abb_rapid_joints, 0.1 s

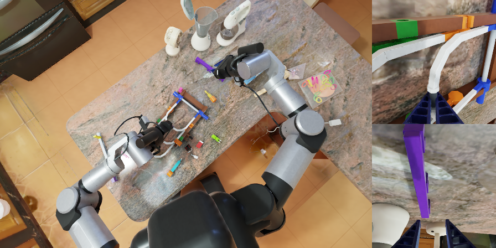R joints -60 -78 50 -71 -99 53 68, 547 -389 95, 45 18 -88, -43 90 -4, 30. L joints -69 38 -60 -105 63 63 -14, 380 -84 52, 24 -50 -83, 36 -75 56, 7. Camera 223 -84 960, 15 -7 -99, -43 -90 0
T_ROB_R: MoveAbsJ [-59.7,-77.8,49.9,-70.8,-98.9,53.1,68.0], vmax, fine, tool0;
T_ROB_R: g_MoveTo 30.3;
T_ROB_L: MoveAbsJ [-69.1,38.2,-59.6,-105.0,63.2,62.5,-14.2], vmax, fine, tool0;
T_ROB_L: g_MoveTo 7.5;

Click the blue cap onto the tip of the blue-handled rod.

T_ROB_R: MoveAbsJ [-58.1,-77.1,49.0,-67.6,-101.3,52.7,64.3], vmax, fine, tool0;
T_ROB_R: g_MoveTo 31.3;
T_ROB_L: MoveAbsJ [-68.9,38.5,-59.7,-105.0,63.4,62.6,-14.1], vmax, fine, tool0;
T_ROB_L: g_MoveTo 0.0;
